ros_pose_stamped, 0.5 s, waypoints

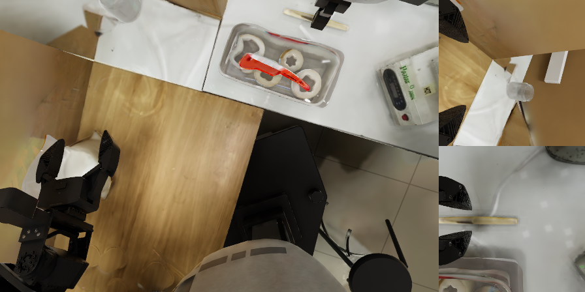R 443 -322 45, 0 0 -100, -79 62 0, 32. L 367 221 197, 79 -13 -60, -17 -99 -1, 92. Camera 281 -103 700, -6 15 -99, -35 -93 -12
right_pose: {position: {x: 0.4430, y: -0.3217, z: 0.0449}, orientation: {x: 0.438, y: -0.899, z: 0.000, w: 0.001}}
right_gripper: {position: 0.0324}
left_pose: {position: {x: 0.3670, y: 0.2212, z: 0.1974}, orientation: {x: 0.892, y: -0.077, z: 0.444, w: 0.035}}
left_gripper: {position: 0.0924}

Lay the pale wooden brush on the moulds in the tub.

right_pose: {position: {x: 0.4426, y: -0.3212, z: 0.0156}, orientation: {x: 0.435, y: -0.900, z: -0.001, w: 0.000}}
right_gripper: {position: 0.0326}
